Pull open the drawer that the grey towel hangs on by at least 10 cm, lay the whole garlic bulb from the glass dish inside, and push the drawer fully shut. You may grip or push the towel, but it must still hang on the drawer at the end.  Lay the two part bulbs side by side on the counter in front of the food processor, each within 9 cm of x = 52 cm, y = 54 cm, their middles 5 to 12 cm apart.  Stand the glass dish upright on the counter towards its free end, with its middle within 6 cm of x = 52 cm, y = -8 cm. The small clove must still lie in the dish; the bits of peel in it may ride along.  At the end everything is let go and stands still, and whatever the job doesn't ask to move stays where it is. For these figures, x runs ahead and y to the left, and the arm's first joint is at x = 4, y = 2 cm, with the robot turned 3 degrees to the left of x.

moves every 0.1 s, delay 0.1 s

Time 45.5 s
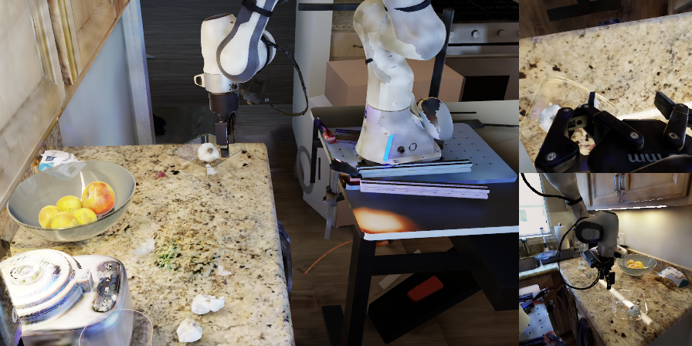C531 R483672557506599491491491401087e549516555

R533504497495491506500
R536507498497492506500
R530507499498494506500
R533512500501495506500
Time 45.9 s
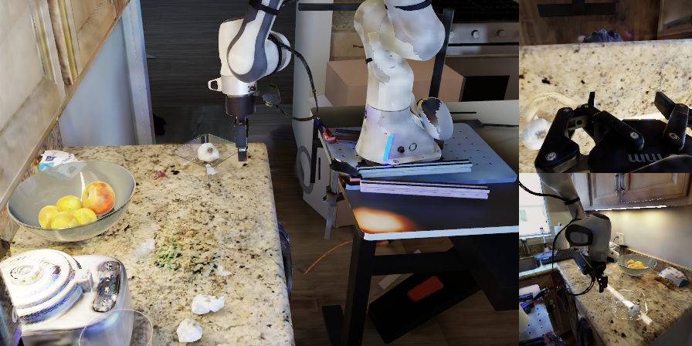C531 R493674554505599484501484401087e552514556

R535515501503497505500
R532515503504498505500
R534519505506499504500
R534522508507499504500
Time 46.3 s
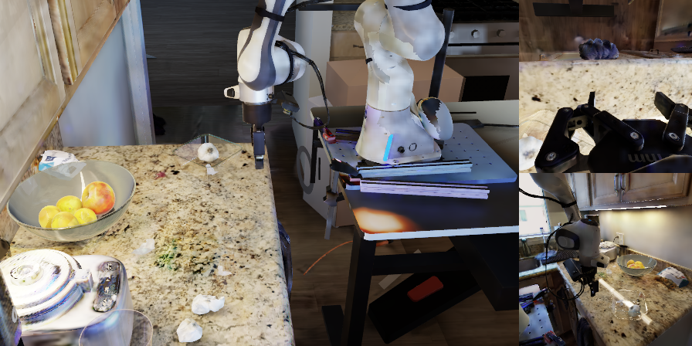C531 R503678551503598482505482402087e553514554

R533524510508499503500
R524520513508499502500
R521518514509500501500
R517516514508500501500
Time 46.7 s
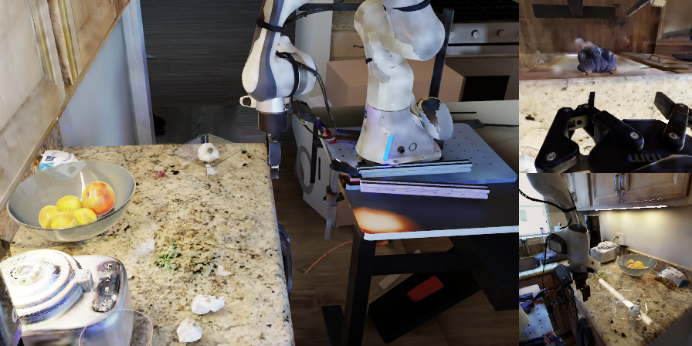C531 R512683548502599484506484401087e550516550

R515514513508500501500
R513513513508500501500
R512512513508500501500
R511511513508500501500
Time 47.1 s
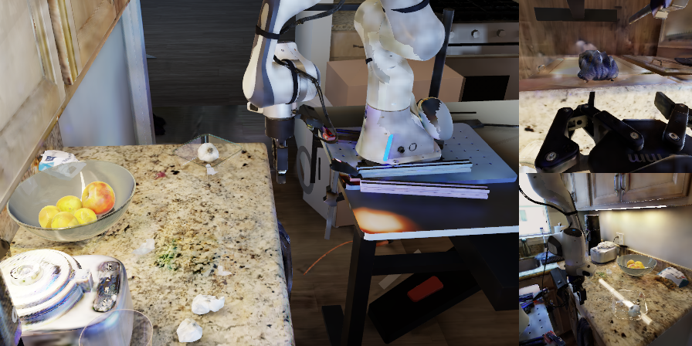C531 R516686548502599485506485401087e548518548

R511510513508500501500
R511509513509500501500
R511509513509500501500
R510508514508500501500
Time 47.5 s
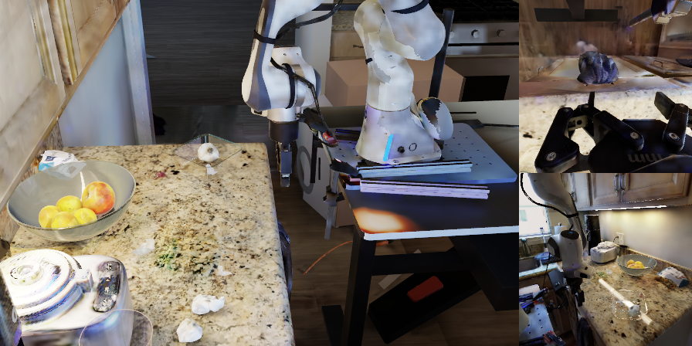C531 R518688547501599486506486401087e546520546

R508506514508500501500
R506504516508500500500
R504503517508500500500
R504502517508500500500
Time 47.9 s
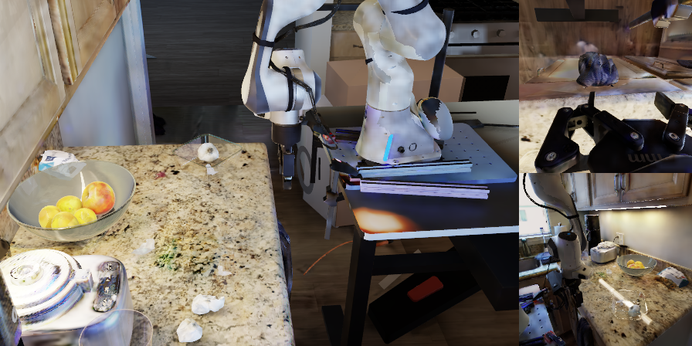C531 R519689547501599487506487401087e545521544

R504502516508500500500
R505502513506500500500
R504502508504500500500
R502501504
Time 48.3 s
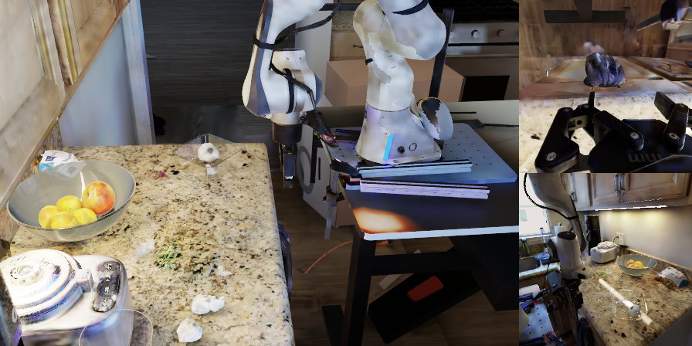C531 R520689550501600492506492400087e544521543

R500501502
hold
hold
hold
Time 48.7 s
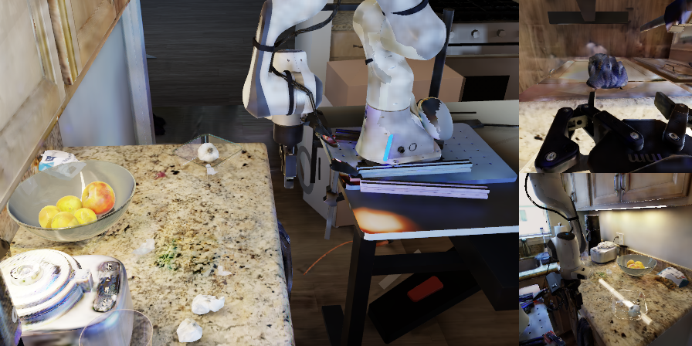C531 R521690551501600494506494400087e544522542

hold
R500514501499500501500
R501529501499500503500
R501536501
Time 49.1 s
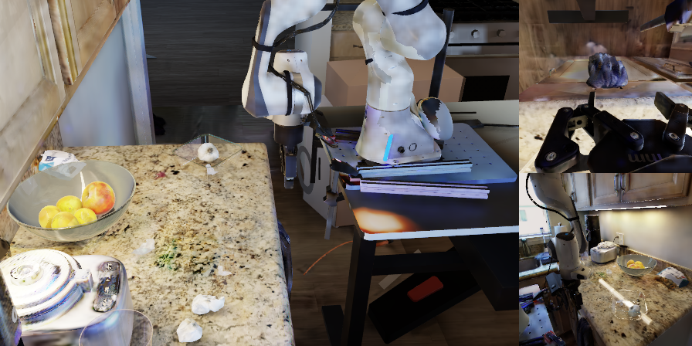C531 R521690551500600493506493400087e543523541

R500547502499499503500
R498553502500499503500
R498548503500499503500
R496549503500499504500
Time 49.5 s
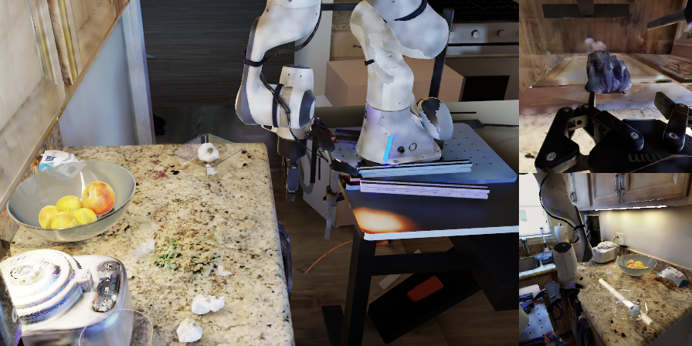C531 R522701551496600493505493400087e536532532

R493550502500500504500
R493538502499500504500
R492540502499500504500
R492540502499500504500
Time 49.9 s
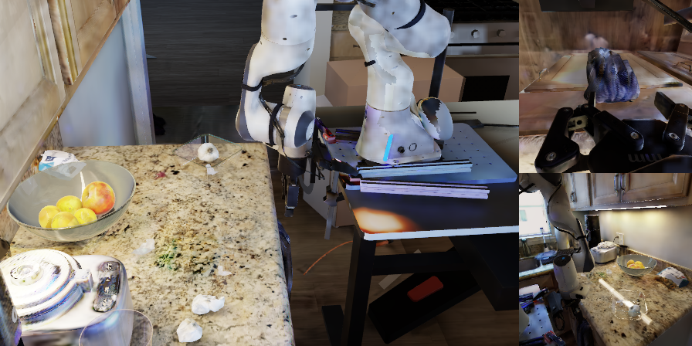C531 R521713551492599493506494400087e532545521

R493534501499500504500
R494533501499500504500
R495529501499499503500
R496526501499499503500
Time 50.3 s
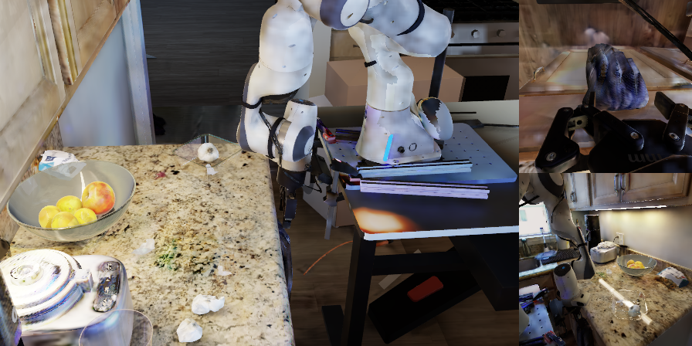C531 R519724551488599493506494400087e530556514

R496522501e505528481
R497518501499500502500e506524482
R498514500
R499513499498502502500
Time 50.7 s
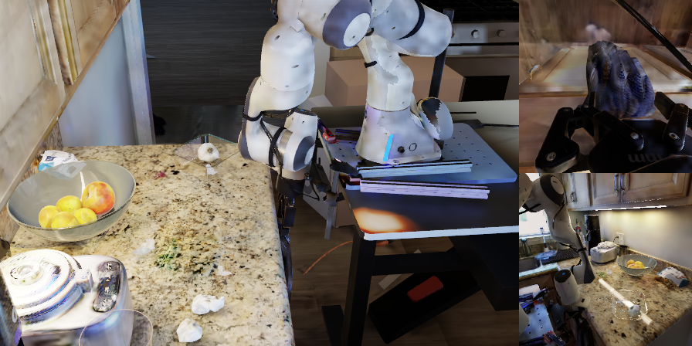C531 R518729552486599494508495400087e530563510

R499512499497502501500
R499511499497502501500
R499511500498502501500e507516488
R499508500498502501500e508512489
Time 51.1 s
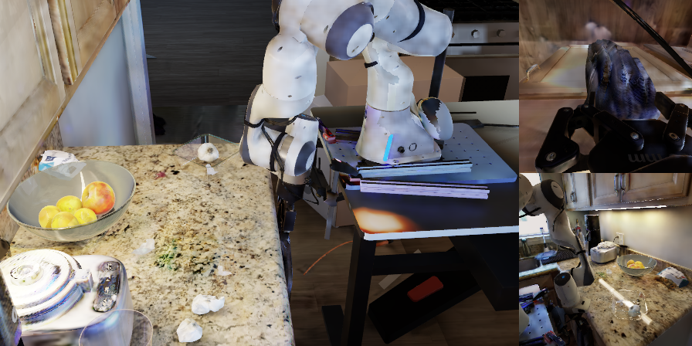C531 R517732551485599494508495400087e531566507

R500506499
R502503498498502500500
R502502498498503500500
R501501499497503500460
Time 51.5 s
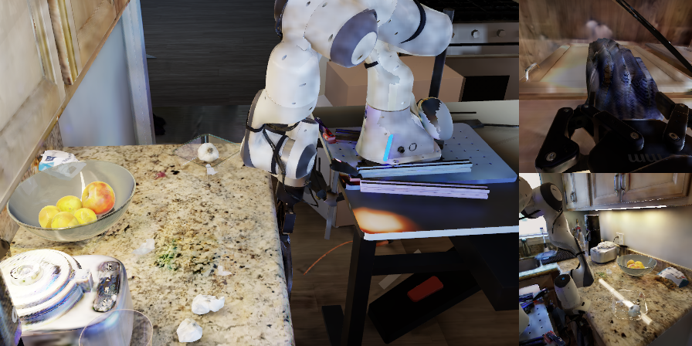C531 R517734552484599494509495400087e533569505

R501500499497503500460
R502500500498502499460
R503500500499501499460
R504499500499500499460
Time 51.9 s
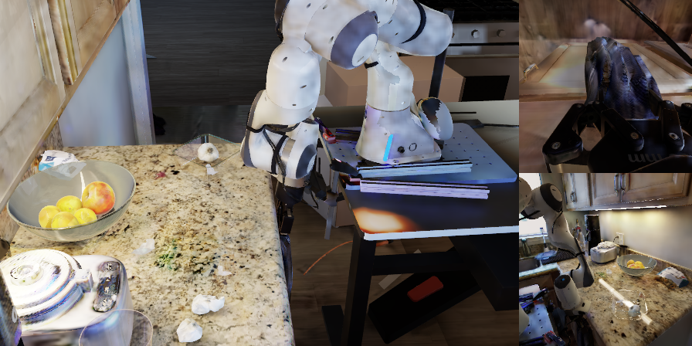C531 R516734552483598493506494400058e533569505

R504499499499500499460
R504500499499500499460
R503500499499500499460
R503500499499499499460
